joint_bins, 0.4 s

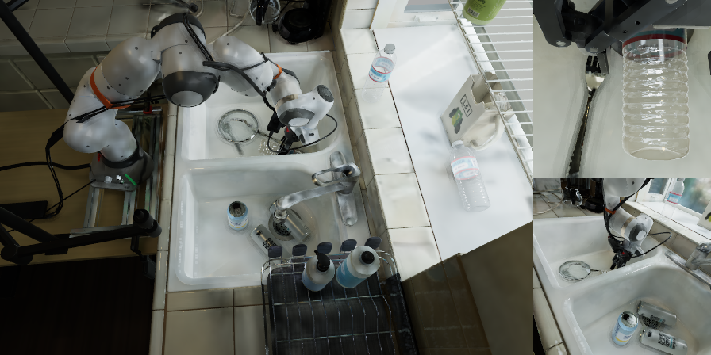R joints -7 44 14 -104 -10 125 36, 530 65 -208, -38 2 -93, -39 -91 14, 87. Camera 418 -627 931, 4 45 -89, 100 -9 0

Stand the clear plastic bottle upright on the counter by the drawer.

129 130 127 129 128 128 129 255
